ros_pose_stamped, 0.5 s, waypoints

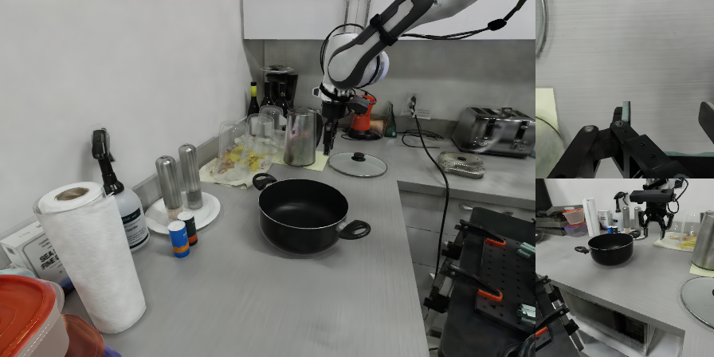R 617 -111 160, 0 2 -100, -32 95 2, 64. Camera 254 646 492, 56 -68 -48, -77 -64 1
pose: {position: {x: 0.6171, y: -0.1112, z: 0.1604}, orientation: {x: 0.161, y: -0.987, z: -0.011, w: 0.000}}
gripper: {position: 0.0635}

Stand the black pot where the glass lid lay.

pose: {position: {x: 0.6227, y: -0.0431, z: 0.1720}, orientation: {x: 0.244, y: -0.970, z: 0.000, w: 0.000}}
gripper: {position: 0.0550}
